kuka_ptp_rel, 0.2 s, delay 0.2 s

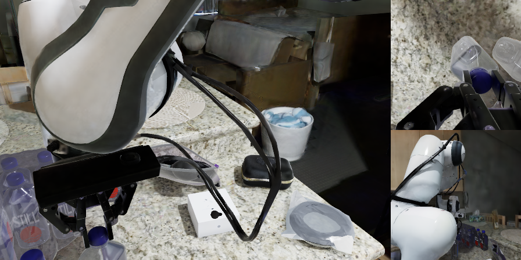R joints 23 17 18 -127 -7 144 50, 402 370 174, -3 1 -100, 3 100 1, 31. Camera 24 405 541, 77 -43 -47, -48 -88 0

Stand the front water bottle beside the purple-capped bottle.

PTP_REL {A1 0.31, A2 -0.02, A3 -0.31, A4 0.00, A5 -0.08, A6 -0.03, A7 0.10}
GRIP(56.0)
